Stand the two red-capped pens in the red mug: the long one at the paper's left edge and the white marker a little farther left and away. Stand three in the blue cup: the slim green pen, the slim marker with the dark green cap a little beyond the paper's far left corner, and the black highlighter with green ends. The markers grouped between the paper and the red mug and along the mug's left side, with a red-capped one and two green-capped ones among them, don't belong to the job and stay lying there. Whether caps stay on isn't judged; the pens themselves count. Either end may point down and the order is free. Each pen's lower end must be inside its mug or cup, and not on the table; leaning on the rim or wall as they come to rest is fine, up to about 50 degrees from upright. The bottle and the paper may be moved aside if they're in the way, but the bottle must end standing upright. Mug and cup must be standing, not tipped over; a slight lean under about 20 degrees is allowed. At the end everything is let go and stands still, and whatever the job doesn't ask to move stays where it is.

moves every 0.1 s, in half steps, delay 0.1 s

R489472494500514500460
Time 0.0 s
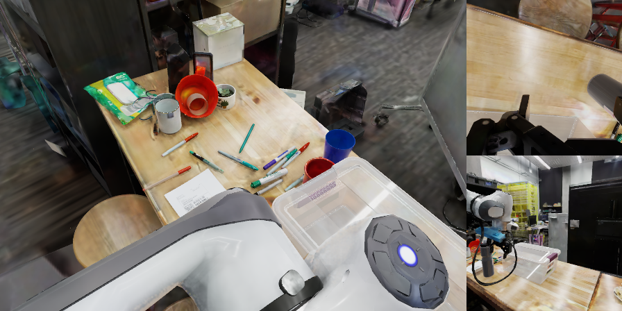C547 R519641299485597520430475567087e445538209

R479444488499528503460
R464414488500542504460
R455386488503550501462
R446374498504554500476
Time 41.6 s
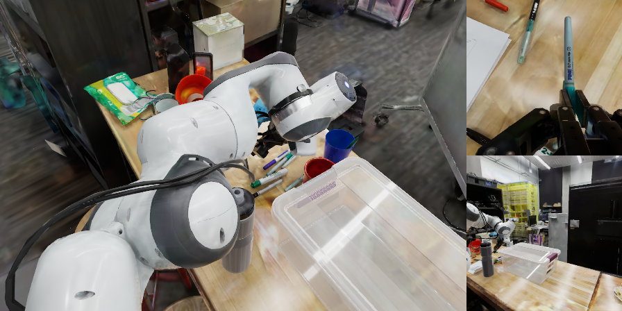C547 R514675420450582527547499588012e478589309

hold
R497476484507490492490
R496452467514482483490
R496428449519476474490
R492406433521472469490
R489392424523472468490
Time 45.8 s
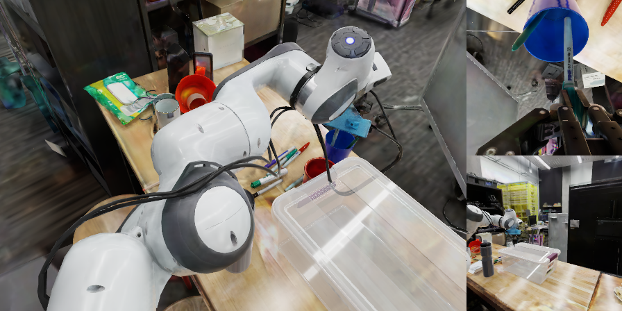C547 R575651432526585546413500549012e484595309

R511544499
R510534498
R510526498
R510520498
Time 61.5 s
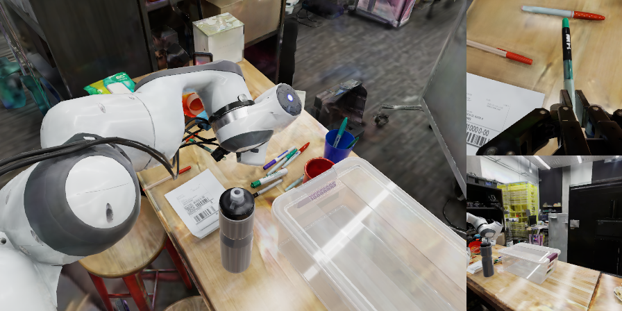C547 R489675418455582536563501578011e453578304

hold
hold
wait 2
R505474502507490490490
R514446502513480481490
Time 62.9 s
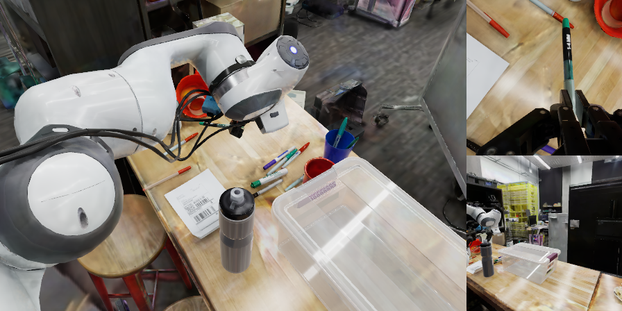C547 R501652422470587540530469590011e452572300

R555418495518460468490
R557420496516460468490
R563424498515460467490e517486494
R570426499514458467490e522490499
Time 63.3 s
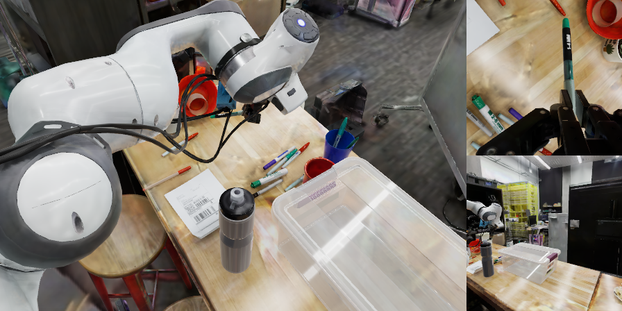C547 R509641423478588543505458590011e453569299

R577432500513458466490
R581440500511458466490
R586450500508458465490
R589454503506458464490
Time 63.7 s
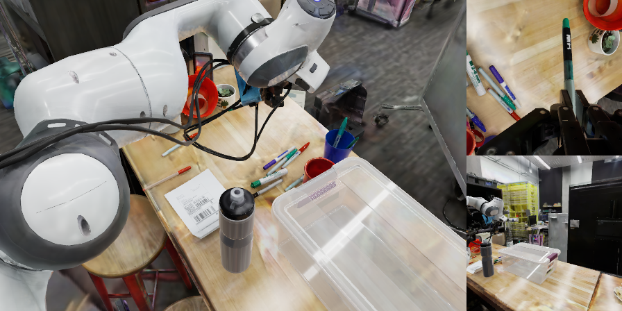C547 R520630424486587546479452585011e457569299

R592460504505460463490
R596466507505460463490
R596474509502460462490
R601480509501460460490
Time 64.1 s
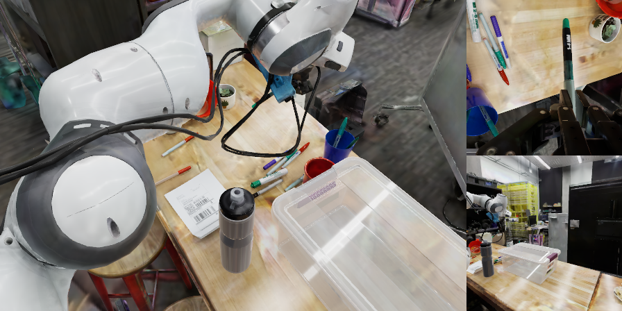C547 R532623426492587549457453577011e462569300

R602488513500460461490
R605492513500460461490
R606498515500460461490
R608502514501460460490
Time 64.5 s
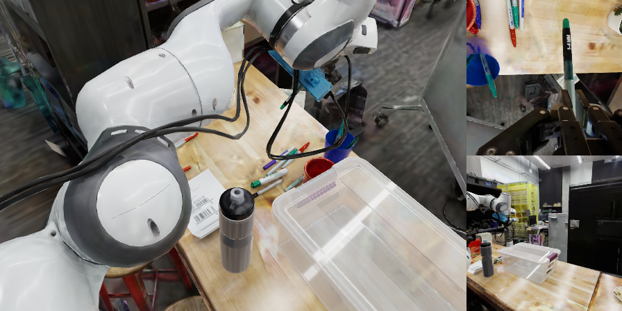C547 R547620428500587549432464564011e471574303

R608512514501460458490
R607518517501460458490
R601532518501462458490
R594542518501462458490
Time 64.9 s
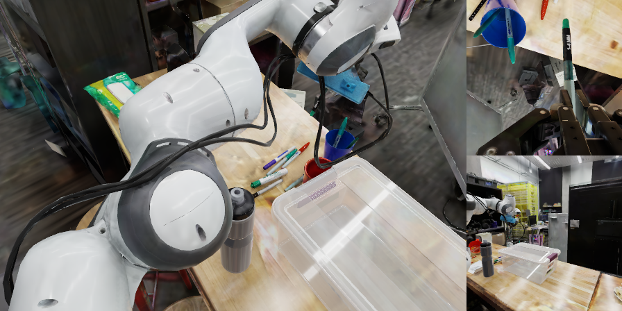C547 R562623429508586550415480548011e481581305

R576558516501468464490
R559568513503474472490
R544566510503480479490
R530568508505488487490
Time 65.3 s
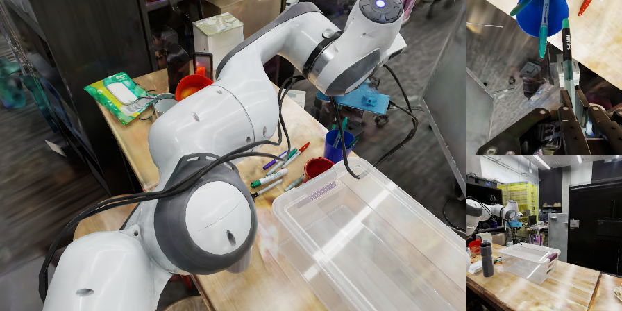C547 R571633431514586549407495535011e486588307

R520568506506494495490
R517566503508496498490
R517566499508498498490
R518560496508500498490
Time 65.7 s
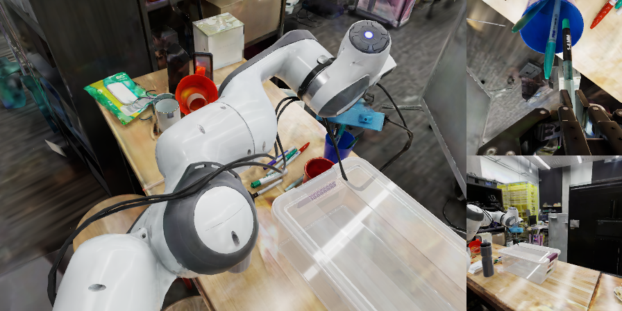C547 R573648432516585549405500530011e487595309

R517550494507500501490
R515538495507500501490
R514528496507500501490
R515518495507500501490
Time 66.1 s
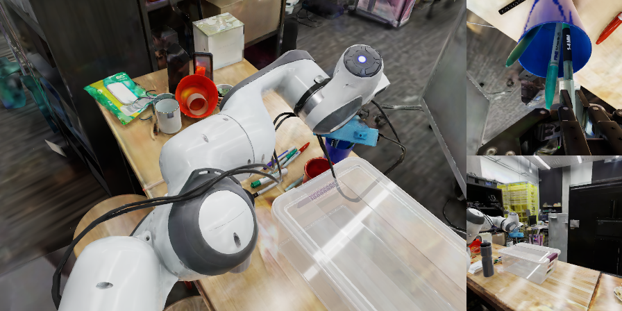C547 R573659432516585549405500530011e486599309

R514512496507500501490
R515504495509500500490e495506502
R514502498508500498490
R517502494505500498490
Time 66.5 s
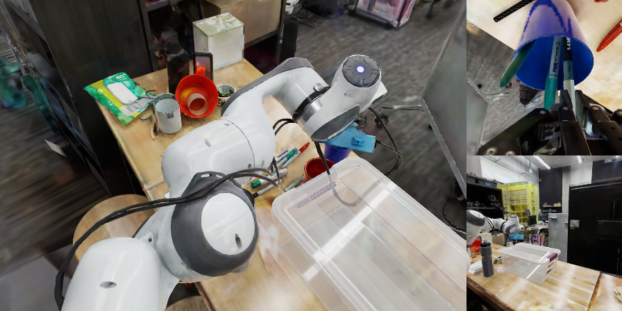C547 R573663433515585550405499530011e487601310

R516502493
R514500496
R514494498505502498490
R514488498505502498490
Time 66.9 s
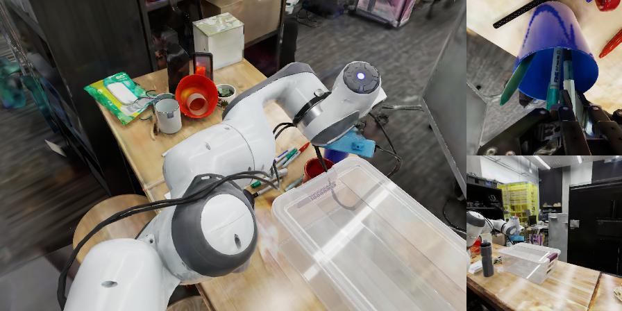C547 R573667432514585550405499530011e487603310

R515484500507502497490
R514484498505500498490
R514484498505500498490
R514484498505500496490
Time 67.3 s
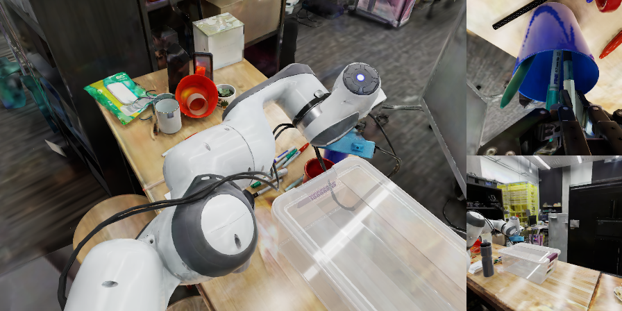C547 R573667432514585550405498530011e487603310

R514486496
R509492496
R505496496
hold
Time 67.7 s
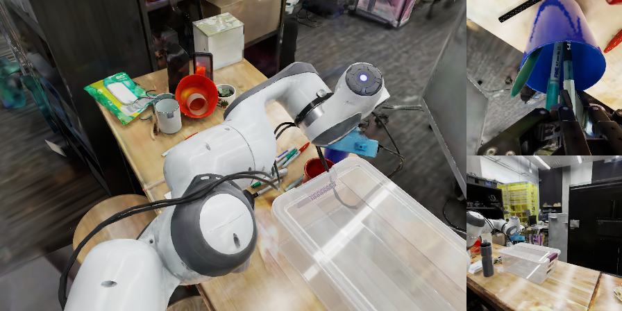C547 R575665432516584552405500530011e487603310

hold
hold
hold
hold
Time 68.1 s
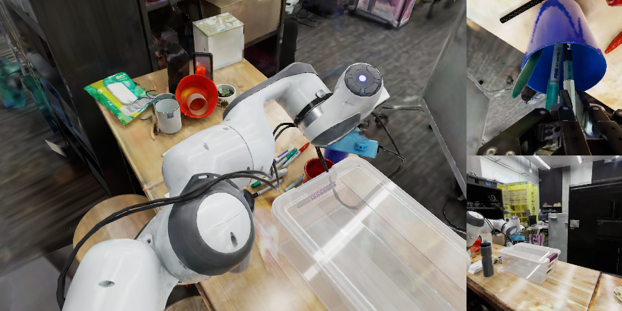C547 R575665432516584552405500530011e486603310

hold
hold
R500498500501500502519
R498498501501500502519
R500498500501500502519
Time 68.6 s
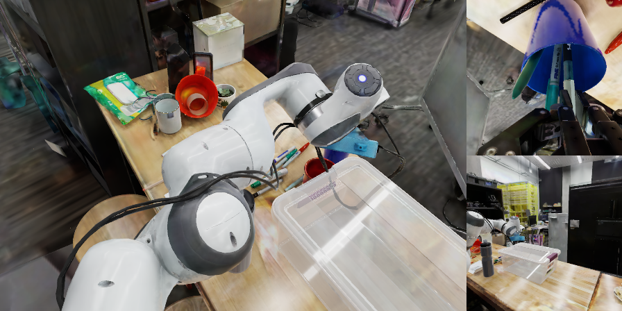C547 R575665432516584552405500530016e486603310

R499498498501500502509
hold
hold
hold
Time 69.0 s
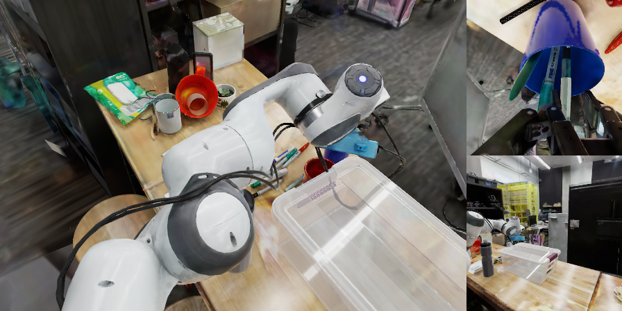C547 R575665432516584552405500530030e486603310

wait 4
R495472494
R492448486
R464438479494506511506
R438438471488512521506
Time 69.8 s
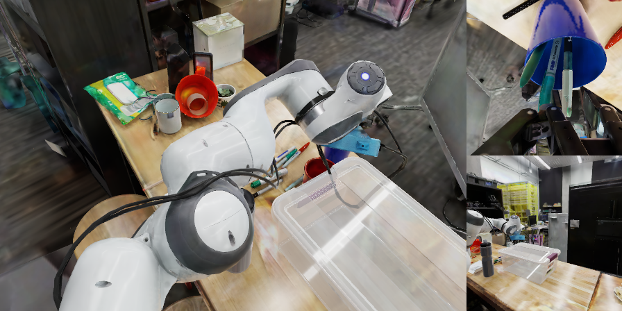C547 R575661431516583553405499530030e485600310

R434454471486512522506
R424474469481518526500
R417494468478522528500
R423506467477524526500
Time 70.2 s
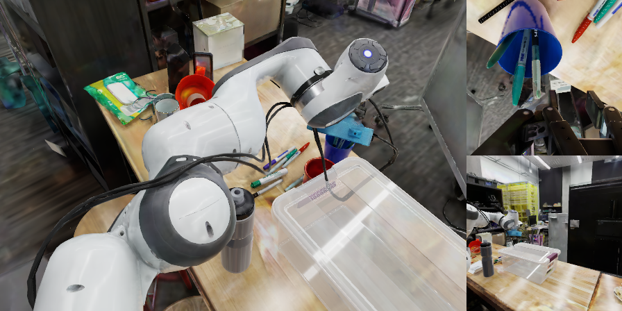C547 R567653430509586551406490532036e480593309

R420510469474526525500
R418510469472526526500
R425508471473524523500
R423508471473524523500
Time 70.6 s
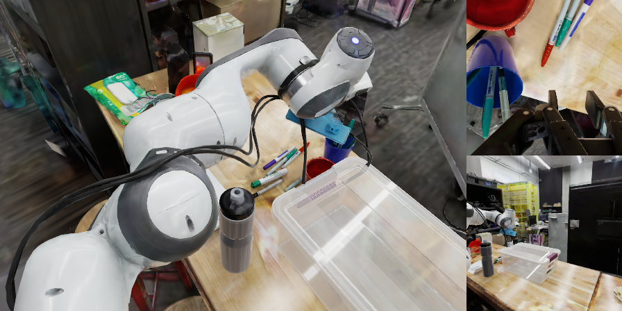C547 R551654427498591542412478543036e475589309

R420508470471526524500
R429508471472526521500
R426510472470526520500
R421510472470526520500
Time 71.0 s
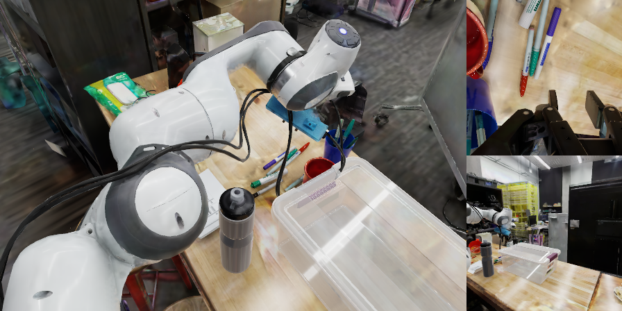C547 R538655425488593534421471553036e472588309

R429510475471524518500
R426510477470524516500
R424512478466526518500
R430512481468524517500
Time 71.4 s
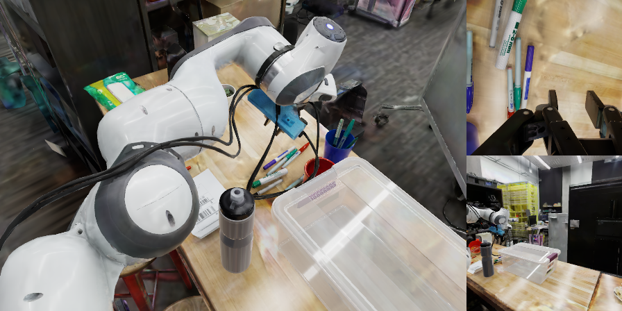C547 R527657423480594526429468562036e470587309

R428514482467524515500
R426516483467524515500
R435518483468522512500
R433520482466522511500
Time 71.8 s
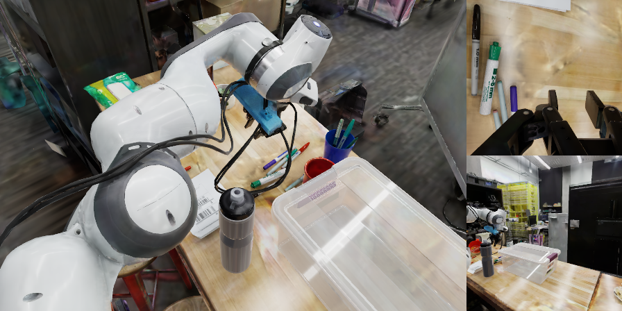C547 R512658421469594516441468574036e469588309

R430524481464524512500
R438526484465522510500
R438532484462522509500
R438538484460522509500
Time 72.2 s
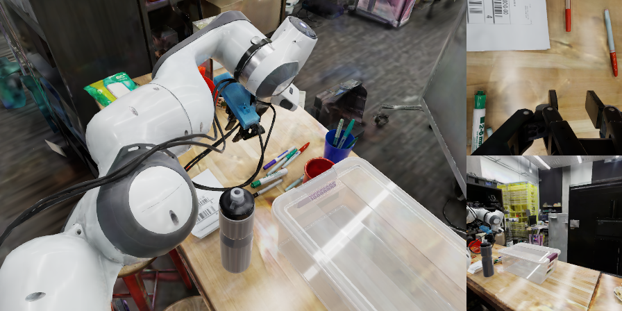C547 R498659419459591508452471583036e469589309

R448540487463520506500
R446544487461520507500
R444546488461520507500
R445546490463518506500
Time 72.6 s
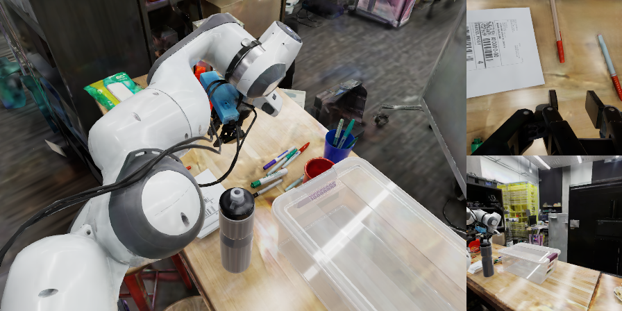C547 R487662417452588499460479589036e470591310

R454546495469516505500
R465546496475512503500
R474542496478510501500
R482536495482510499500
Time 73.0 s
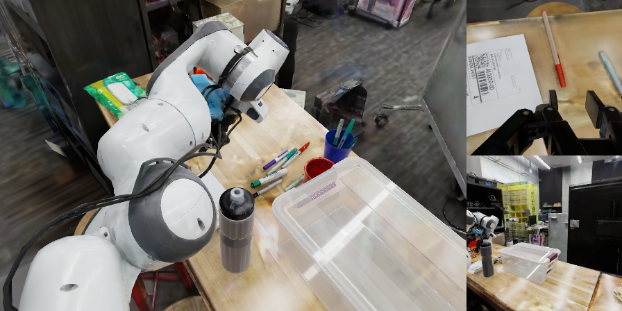C547 R477667416447584490468490594036e472597311

R487530495484508499500e524544504
R489526494484508499500
R493524494485508496500
R495528494484506494500
